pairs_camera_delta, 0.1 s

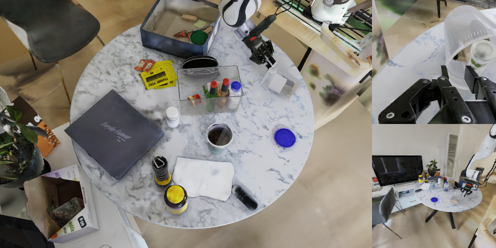R 378 -266 1292, 64 75 17, -66 65 -37, 30. Camera 1094, 0 -45 -89

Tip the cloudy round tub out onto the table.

position x=-7 y=-41 z=-56 rotation rx=+1.8 ry=-1.0 rz=-0.6 grip=-1
